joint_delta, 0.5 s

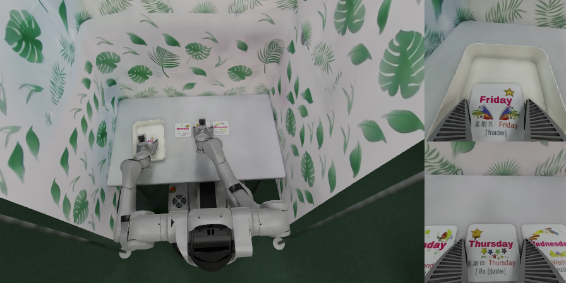R joints -66 13 -22 -90 30 -61 -50, 657 11 16, 69 -2 -72, -1 -100 2, 102. L joints 88 26 -7 -121 -67 67 48, 566 340 22, 68 12 -73, 18 -98 0, 100. Camera -145 5 1351, 47 -3 -88, -5 -100 1

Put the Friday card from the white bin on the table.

R500500497502501504499500 L499500501501501500500499
